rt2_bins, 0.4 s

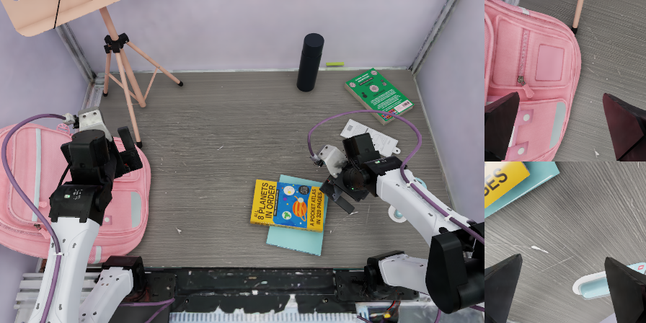R 238 -270 76, 37 6 -93, 74 -63 25, 86. L 256 337 242, 81 25 -54, 31 -95 2, 86. Camera -170 11 967, 49 2 -87, 0 -100 -2

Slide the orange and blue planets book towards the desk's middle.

0 114 142 117 133 154 176 0 128 128 128 128 128 128 0
